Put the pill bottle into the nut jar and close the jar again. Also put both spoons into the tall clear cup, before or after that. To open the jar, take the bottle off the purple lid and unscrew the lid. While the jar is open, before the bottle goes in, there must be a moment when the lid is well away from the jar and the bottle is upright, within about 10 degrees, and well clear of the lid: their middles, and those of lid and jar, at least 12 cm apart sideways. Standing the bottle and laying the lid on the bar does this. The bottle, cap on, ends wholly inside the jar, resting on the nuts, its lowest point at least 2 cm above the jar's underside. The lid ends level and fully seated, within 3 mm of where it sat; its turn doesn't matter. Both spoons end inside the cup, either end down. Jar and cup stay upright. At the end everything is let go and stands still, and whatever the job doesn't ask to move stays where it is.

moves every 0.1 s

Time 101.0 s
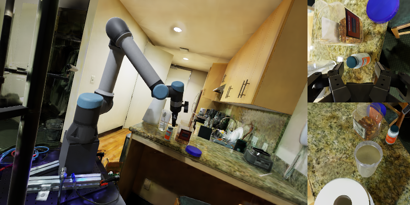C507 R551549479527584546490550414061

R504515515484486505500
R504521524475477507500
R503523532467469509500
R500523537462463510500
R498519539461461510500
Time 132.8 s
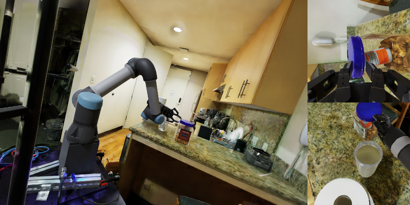C507 R567548511592525471476597507028

R494498502
R491497503
R490497503
R485491504
R481486505
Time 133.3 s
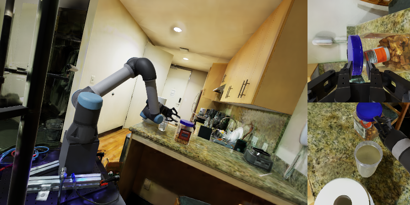C507 R565548513592525471475597507028

R473477507
R466469509
R463463510
R461459510
R470467507
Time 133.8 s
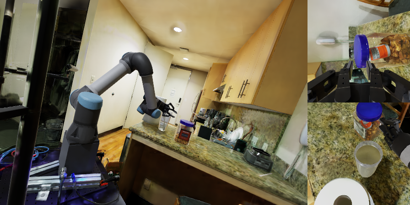C507 R555540516592525471475597507028

R479476504
R488485502
R493491500
R497495499
R500498499
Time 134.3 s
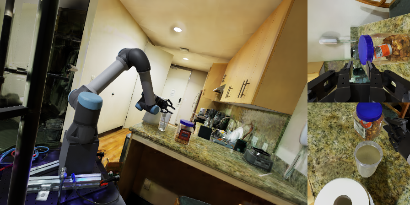C507 R551535517592525471476597507028

hold
R502502499
R502502499
R502502499
R502502499
R502502500
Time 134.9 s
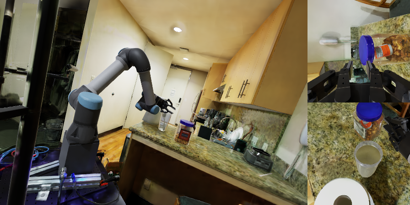C507 R551534516592525471476597507028

R501502500
hold
hold
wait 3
R502502497500499501500
R509510486500498503500
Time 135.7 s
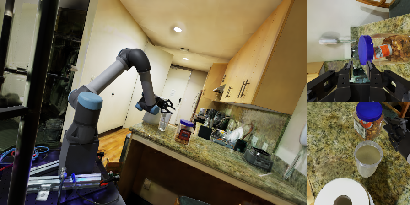C507 R551535516592525471475597507028

R517521470499496506500
R524532452499493509500
R527540435498491511500
R526545423498488513500
R521546415498486513500
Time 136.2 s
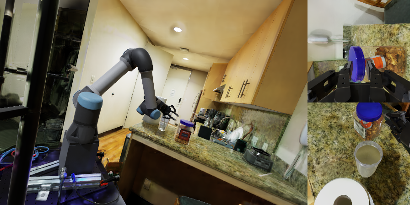C507 R559545502591534477466594503028

R512543414499485512500
R503537419499485510500
R495530428499486508500
R491521441499487506500
R490514457500490504500
